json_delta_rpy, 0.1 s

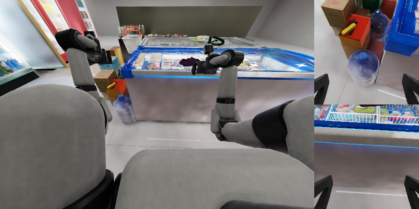R 624 -217 74, 83 -1 -55, 0 -100 2, 89. L 619 388 131, 80 23 -56, 26 -96 -2, 89. Base. Camera 65 61 322, 70 0 -71, -1 -100 0

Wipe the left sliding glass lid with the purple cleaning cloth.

{"right": {"position": {"x": 1.3, "y": 3.3, "z": 15.8}, "rotation": {"roll": 0.6, "pitch": -0.7, "yaw": 0.2}}, "left": {"position": {"x": -0.2, "y": 3.0, "z": 22.1}, "rotation": {"roll": 0.0, "pitch": -1.1, "yaw": 0.4}}}
